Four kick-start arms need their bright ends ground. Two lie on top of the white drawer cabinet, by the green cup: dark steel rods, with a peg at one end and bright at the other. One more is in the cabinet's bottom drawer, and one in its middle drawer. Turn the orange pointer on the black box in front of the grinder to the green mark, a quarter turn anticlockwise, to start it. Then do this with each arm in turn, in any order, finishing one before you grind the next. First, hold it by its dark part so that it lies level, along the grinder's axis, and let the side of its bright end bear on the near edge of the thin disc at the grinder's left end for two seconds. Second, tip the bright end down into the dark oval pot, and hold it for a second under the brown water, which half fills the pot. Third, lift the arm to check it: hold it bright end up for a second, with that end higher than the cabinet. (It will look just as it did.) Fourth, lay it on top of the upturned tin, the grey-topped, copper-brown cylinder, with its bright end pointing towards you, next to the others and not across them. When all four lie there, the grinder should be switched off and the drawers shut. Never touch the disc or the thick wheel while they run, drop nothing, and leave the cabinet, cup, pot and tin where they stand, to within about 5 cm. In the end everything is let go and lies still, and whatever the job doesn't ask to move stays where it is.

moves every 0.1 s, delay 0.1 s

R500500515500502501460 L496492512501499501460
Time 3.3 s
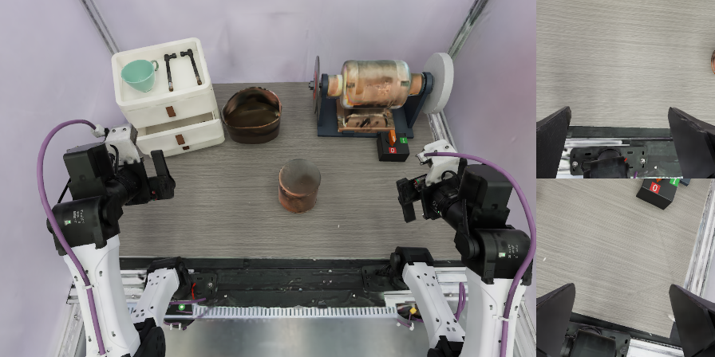C561 R579661331489557582594479527089 L429655335506565575599488503089

R501500530500503502460 L493484525501497502460
R501499544500505503467 L490476537502496503460
R502496542502506503494 L491474534504496503483
R503493545505507504500 L491472535507495503488
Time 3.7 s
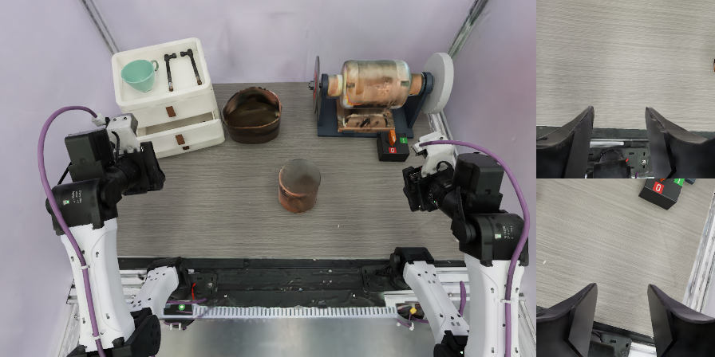C561 R579663339490562578595482527046 L427653343504570572599489505037

R503492546507506504500 L492470535508495503500
R503492551508507505500 L493465540510495503500
R503493545507506504500 L494468536510496503500
R505496546507507504500 L494472538509496502500
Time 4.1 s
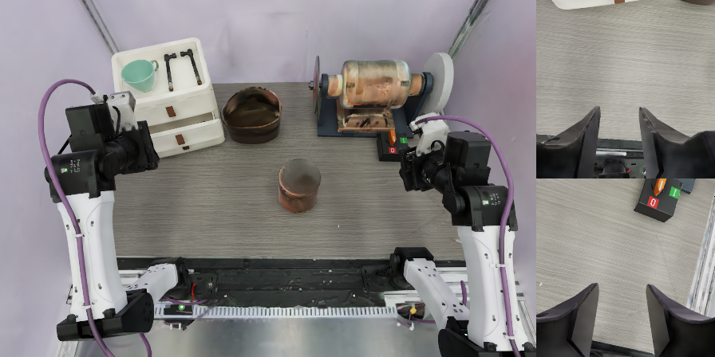C561 R579665351490561578596485523045 L425648353500569573599492508034

R507497546507507504500 L494474541508495502500
R509501550507508504500 L495468546510495503500
R508497539507507503500 L497471537510496502500
R508500539507507504500 L497475538509496502500
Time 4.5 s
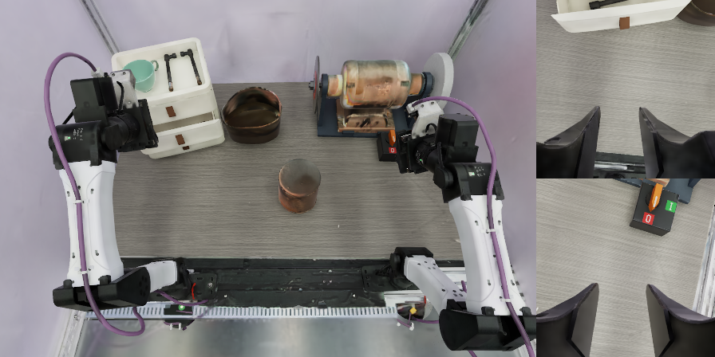C561 R581668363493562578598488519045 L424646364496568573599494510034

R509503541506507504500 L497476539509495502500
R512505546507508504500 L498473547510495502500
R509504538506506503500 L499477539509496502500
R510507537506506503500 L500479539509495502500
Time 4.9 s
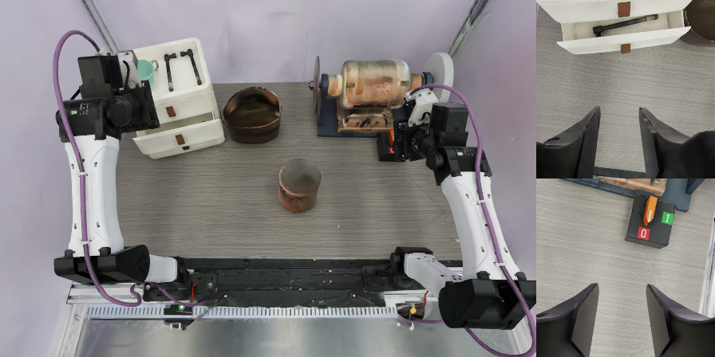C561 R583674374495563577599491514045 L423644376493567573599496513034

R511506537507507503500 L501479540510495502500
R514511542506508504500 L502477548511495502500
R512509534505507504500 L501480539510495501500
R513510533506507503500 L501483540510495501500
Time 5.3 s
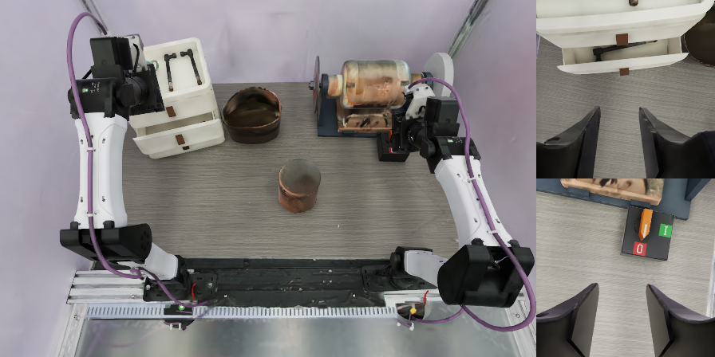C561 R585680383497564577599494509045 L424643387490566575599498515034

R513510533507507503500 L503483540510495501500
R515516538507507504500 L505481547512495502500
R513513531505506503500 L505482539511495501500
R514516528505506503500 L505487539510495501500
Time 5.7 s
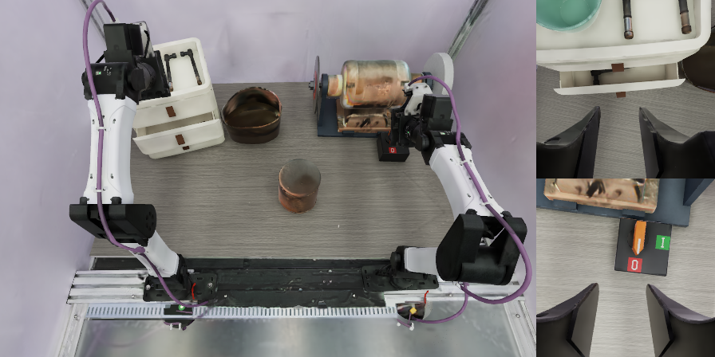C561 R589688390499565576600497503045 L425644398487564576598499518034

R513516526505506503500 L506487539510494501500
R515521528504507503500 L507485543511494501500
R514520523503506503500 L507487538510495501500
R509508517504504502500 L506490533509496500500
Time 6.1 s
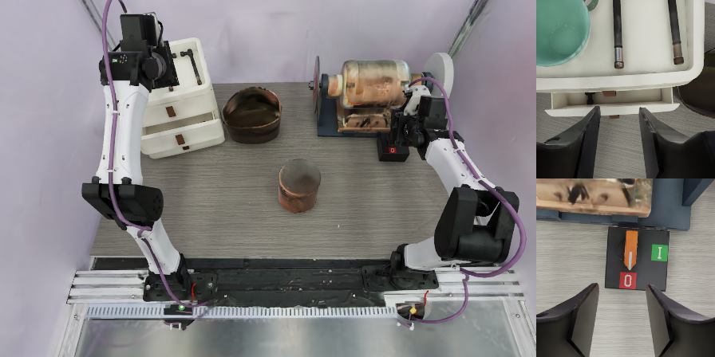C561 R592697396501566575600499499045 L428646409484562577598501520034

R506495511506503501500 L505488527509496500500
R504488510507502501500 L506485525510496500500
R504489508506502501500 L507485523510497500500
R503491506505502501500 L506486520509497500500
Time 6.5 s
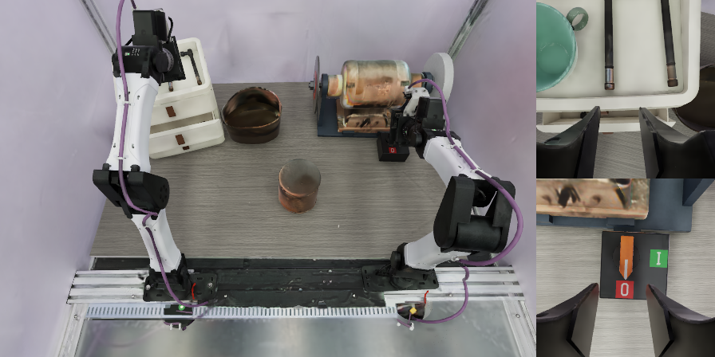C561 R592698398502565576600500498045 L429648416482561577598501522034

R503491506504502500500 L504485517509497500500
R503492505504502500500 L503484516509497500500
R502494503 L504484515509498499500
R502495502 L504484515509498499500
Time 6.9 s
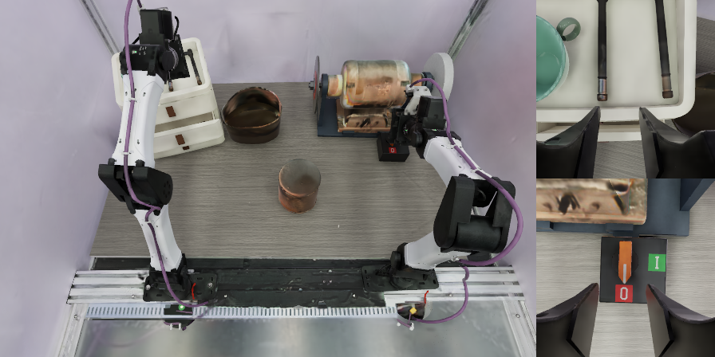C561 R593697399502563577600501496045 L430649419481560577597502523034

R501496501 L505484516508498499500
R501498499 L504484513508498499500
R500498499 L504484510508498499500
R500498499 L502487504506498499500
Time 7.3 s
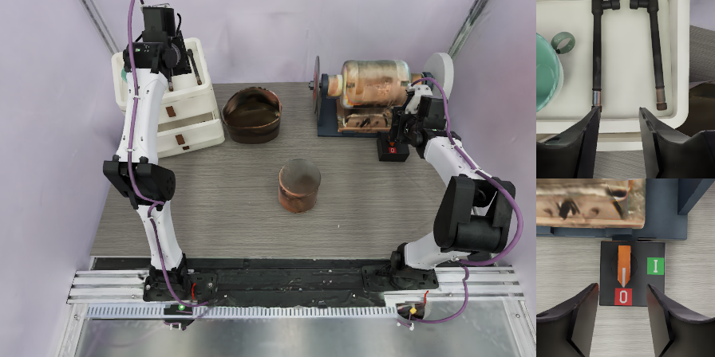C561 R593696399503562578600501496045 L431649422481558579597501523034

L501486503506498499500
L501486503506498500500
L502486503506498500500
L501487503505499500500
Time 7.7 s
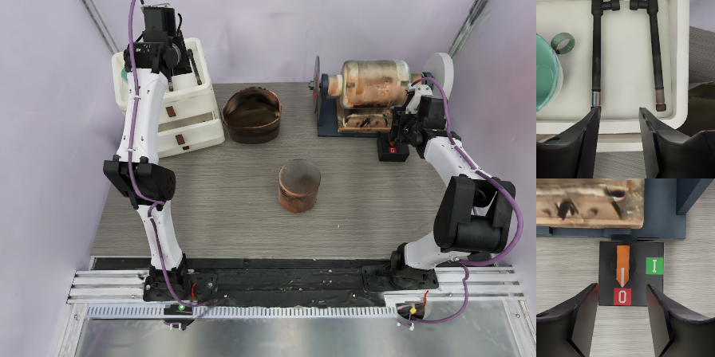C561 R593696399503562578600500495045 L431648422480557579597501524034

L501489501504499499500
L499490500503499499500
L499491500
L499492500
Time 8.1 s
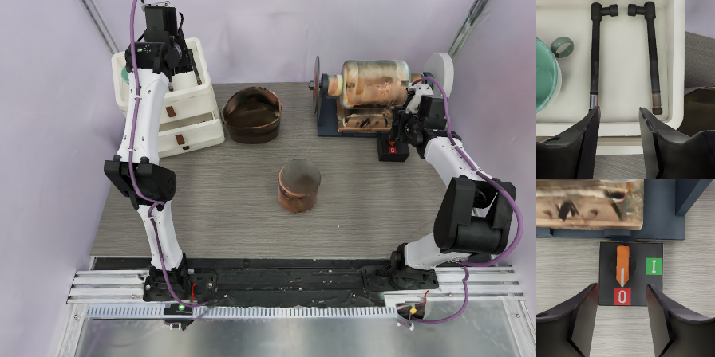C561 R593696399503562578600500495045 L432647423479555581597500525034

L499496499
hold
hold
hold
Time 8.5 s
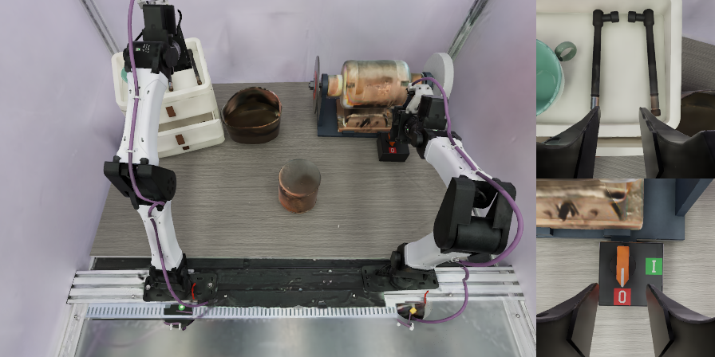C561 R593696399503562578600500495045 L431645423479554581597499525034

R501508508 L493508506499501504492
R501514516500501500500 L486514514498501507492
R501520520 L479522520496501510494
R502525523500502500500 L476531524494501512500
R501522520 L473538525492501512500
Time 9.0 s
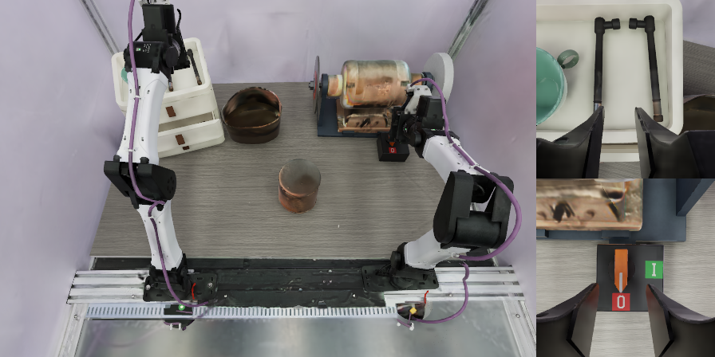C561 R594701402504564577600500494045 L429647426477553582597504524026

R499517517 L476536523492501511500
R498511513 L482525516495501508500
R497514508 L486520512495501506500
R496519505 L488516509496501505500
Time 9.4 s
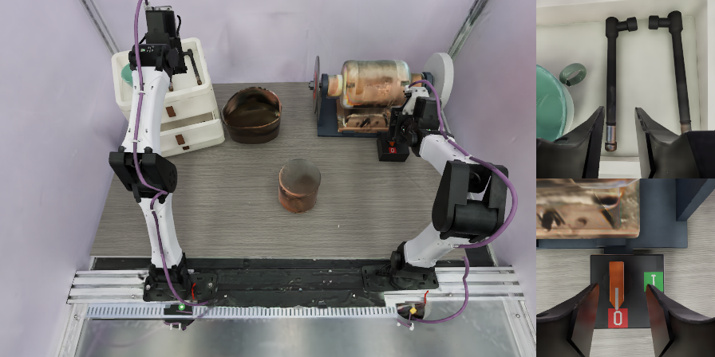C561 R595703404506562578600500493045 L424655431474556579596513523026

R496520504499499501500 L489517508496500504500
R496517504 L490521506494500503500
R496512505 L492521505494500502500
R496508505 L493521504493500501500
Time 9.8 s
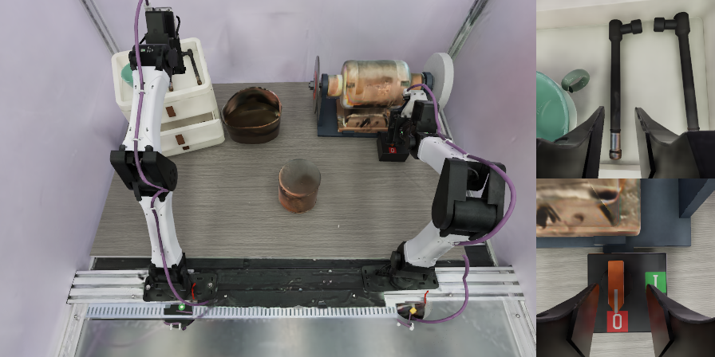C561 R595706404506562578600500493045 L422657432473557578596514523026

R496509504 L493522502493500501500
R496509503 L493522500492499501500
R496509503 L493524498491500501500
R496509502 L494522498492500501500
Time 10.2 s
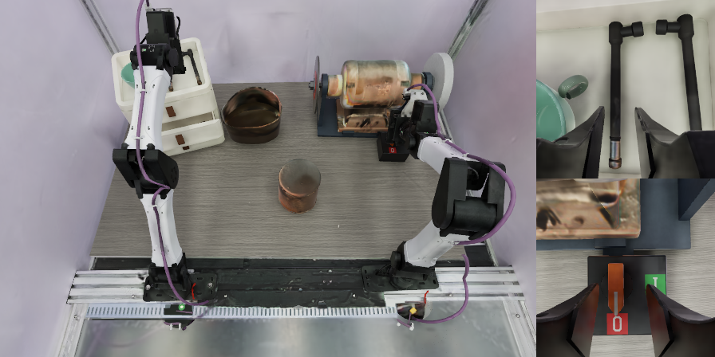C561 R595706405506562578600500492045 L422659434472558577596515523026

R496507501 L494521498492500501500
R497503501 L494517497493500501500
R498499501 L495516497494500501500
R499498501 L495517497494500501500
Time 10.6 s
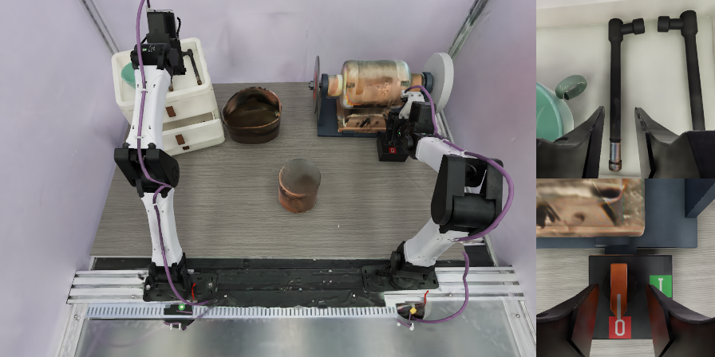C561 R594708405505563578600501493045 L421660434472559576596515523026

L495517498494500501500
L495516498494500500500
L497515498495500500500
L499512499496501500500
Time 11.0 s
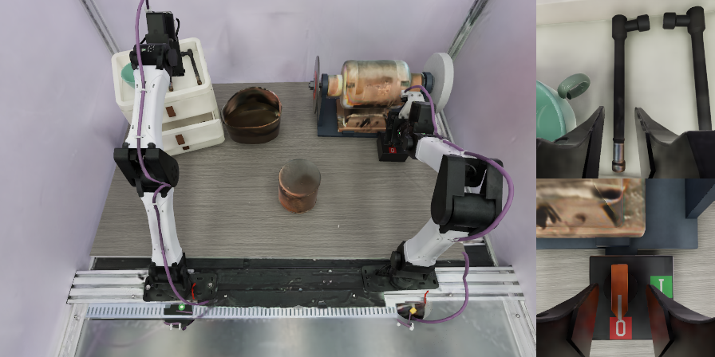C561 R594708405505563578600501493045 L420663433471562573596516524026

L502504499
L503499500
L503499500
L503498500
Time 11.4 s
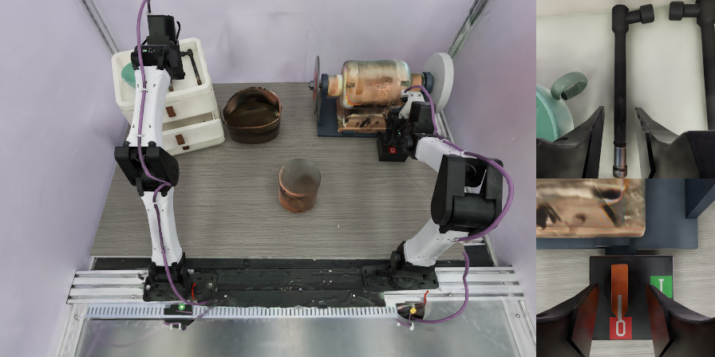C561 R594708405505563578600501493045 L420664433471563573596517523026

L503498500
L502498500
L502498500
L501498500
L501498500
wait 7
R500499500500500500460 L500499499500500500492
R500499500500500500460 L500501499500500500493
R500499500500500500468 L499500499500499500495
R502499500500501499487 L498500499
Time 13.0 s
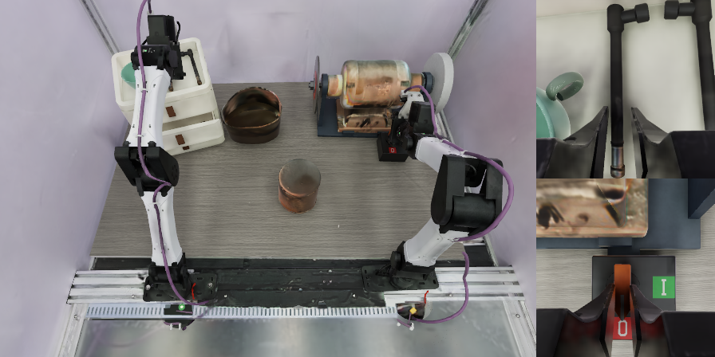C561 R594708405504563578600501494014 L420664433473563573596516522019

R501500500500493497487 L498500499
R500500500499485495487 L498500499
R499500500499477493490 L498500499501499501481
R498500500498471492490 L498500499501499501481
R496500500497467490490 L499500500501500500488
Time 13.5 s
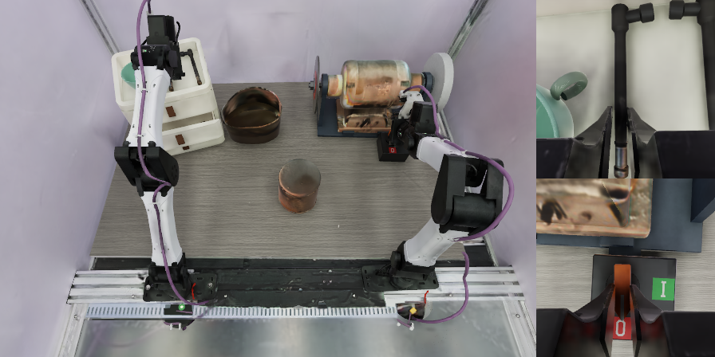C561 R593708405497563578600500504014 L419664433471562573596517523011

R496500500497465489490 L499500500500500500490
R496501499497464487490 L500492501502500501490
R497501499498464487490 L502484502505501501490
R497501498498464486490 L502477502507501502490
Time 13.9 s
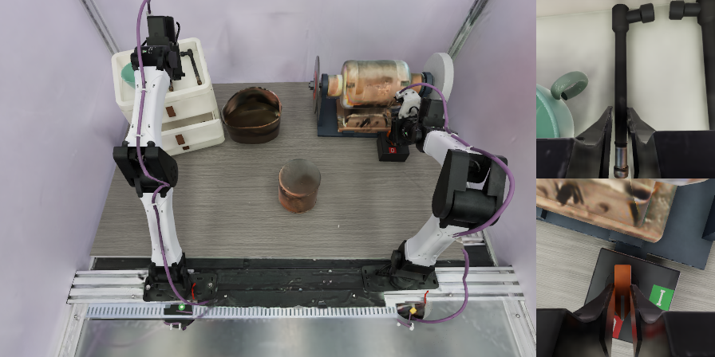C561 R593708405481567572596496529015 L419664433471562573596517523011

R497501498498464485490 L501470503510502502490
R497501498498464485490 L502464503512502503490
R497501497498464484490 L502457504514502503490
R498501497498466485490 L503451504515502503490
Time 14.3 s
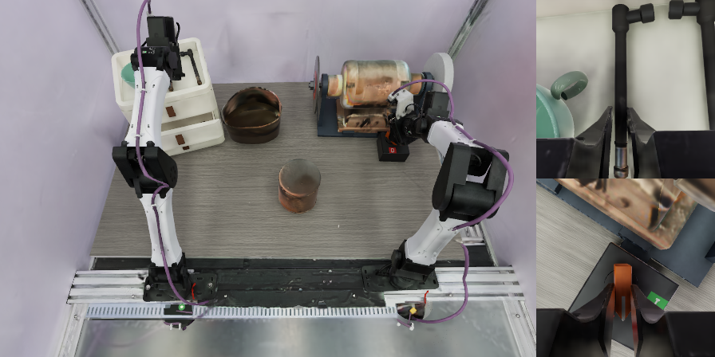C561 R593709405470573562584488553016 L419664433472562573596518522011

R498501497499469486490 L503446505517502503490
R498501497499473488490 L504443505518502503490
R498501497500476489490 L504440505519502503490
R499501497499478489490 L504437505520501502490
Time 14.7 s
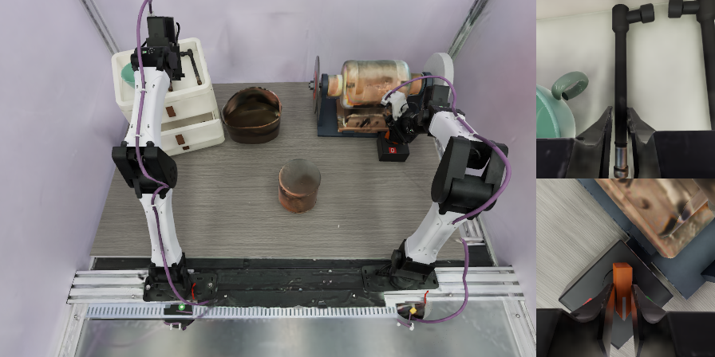C561 R592709405465577553569483570016 L419664433472562573596520520011

R499501497499480489490 L504435505521501502490
R499501497499480489490 L503432505522500502490
R499501497499483490490 L502431505523500502490
R499501496498480488490 L501432505522500501490
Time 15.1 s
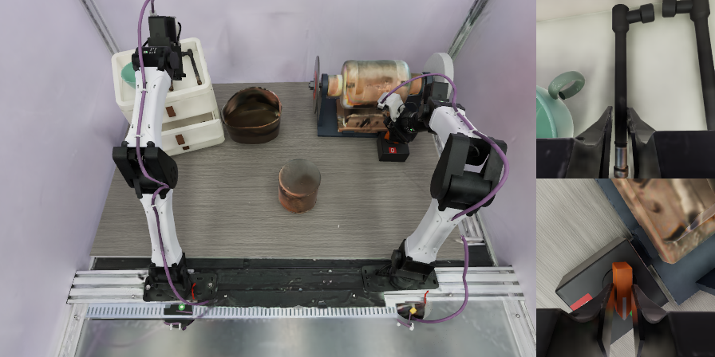C561 R592709405463580548559480579017 L420663432472561574596520519011

R499501496497477485490 L501434506522500501490
R500501496496473482490 L500438506521499501490
R500501495495471481490 L500440507521499501490
R500501495496470480490 L500440507521499501490
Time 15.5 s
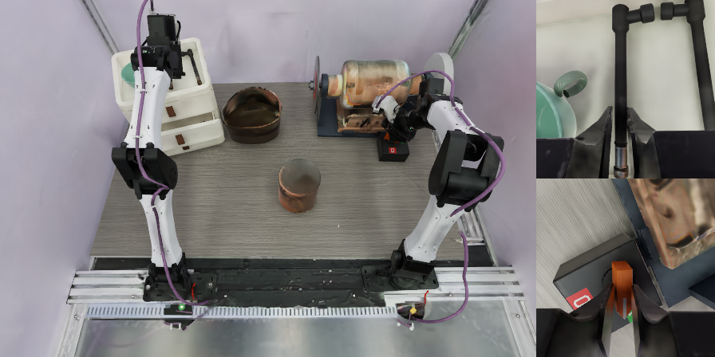C561 R592709405465586538542478588017 L421662432473560575596520519011

R500501494496470481490 L500442507520499501490
R501501494497469481490 L500450507518499501490
R501501494497469482490 L499465508513499501490
R501501495498475487490 L497483508508498501490
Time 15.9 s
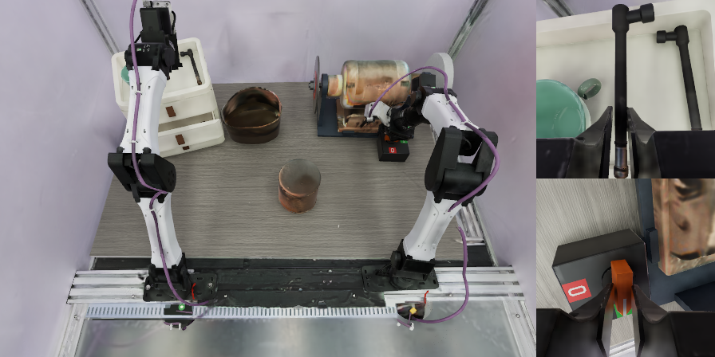C561 R592709404471591529516475596017 L421647432473548583596517521011

R501501495498482491490 L498499508503499500490
R501501496498488495490 L499510506
R501501496498491496490 L500514505
R500501496498493497490 L500515504497500500490
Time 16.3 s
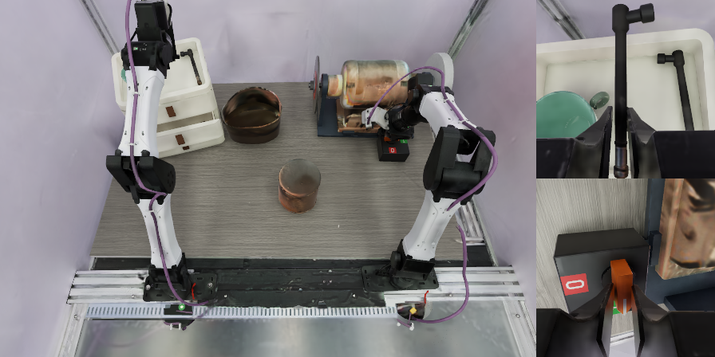C561 R592709404473593526506475597017 L421643434472543586596517524011

R500501496498493497490 L500515503496500500490
R500501496498493497490 L500515502496500500490
R500500496498494497490 L500512501496500500490
R500501496499495498490 L500512501497500500490
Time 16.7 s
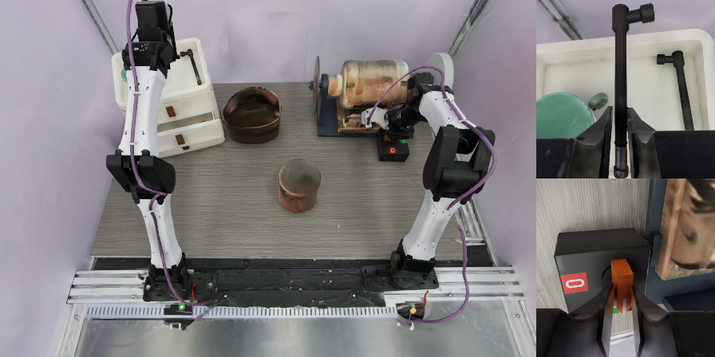C561 R592709404474593524503475597017 L421644434472543586596517523011

R500501497499496498490 L500511501497500500490
R500500498 L500511501497500500490
R500500498 L500504501
hold
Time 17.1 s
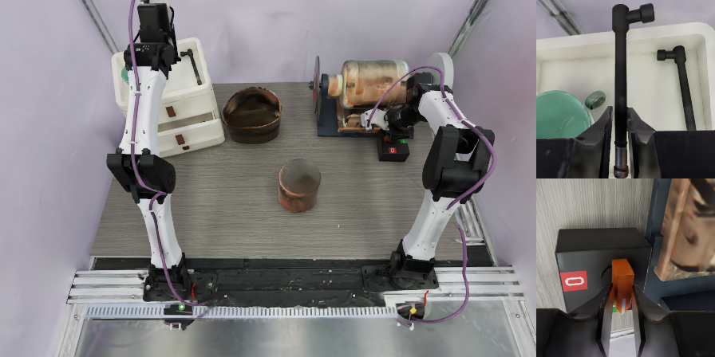C561 R592709404474594524499475597018 L421646434471545585596517523011

hold
hold
L500497499
L500495498
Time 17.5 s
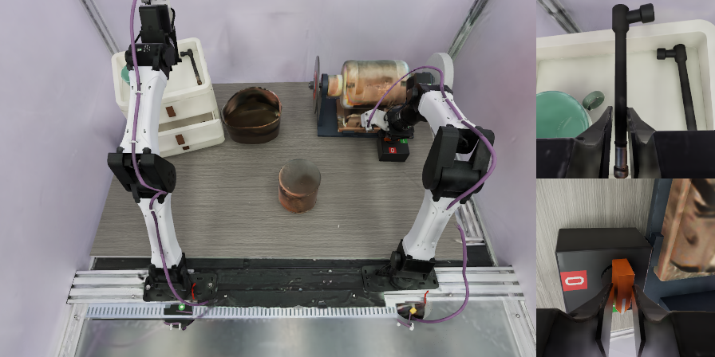C561 R592709404474594523498475597018 L421648435471546584596518523011

L500495499
L500495499
L500495499
L500496499
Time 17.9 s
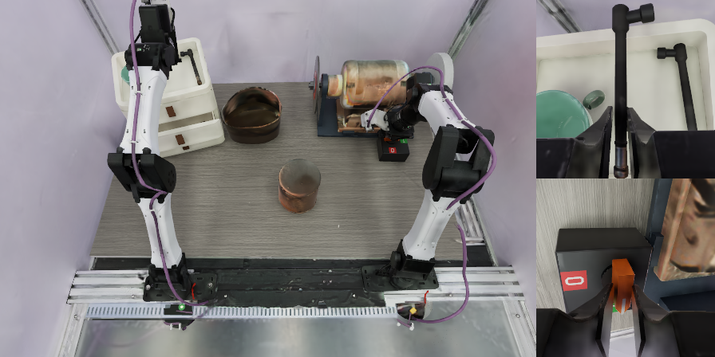C561 R592709404474594523498475597018 L421648434471546584596518523011

L500496499
L500497500
hold
hold
